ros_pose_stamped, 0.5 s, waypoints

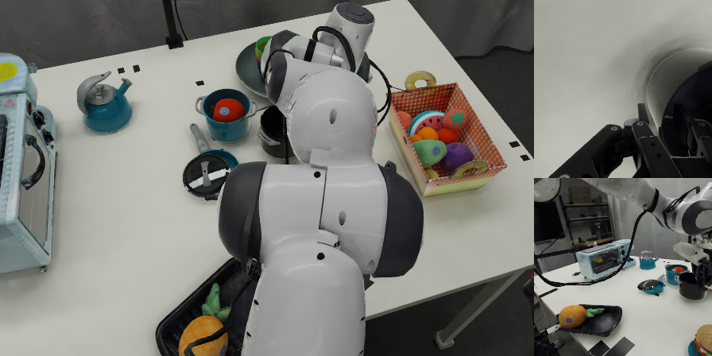R 701 -301 75, 10 14 -99, 58 80 17, 30. Camera 38 -3 926, 55 -16 -82, -28 -96 0
pose: {position: {x: 0.7012, y: -0.3010, z: 0.0755}, orientation: {x: 0.308, y: 0.948, z: 0.081, w: 0.024}}
gripper: {position: 0.0304}

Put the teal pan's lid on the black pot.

pose: {position: {x: 0.6908, y: -0.2244, z: 0.1295}, orientation: {x: 0.234, y: 0.971, z: 0.037, w: 0.031}}
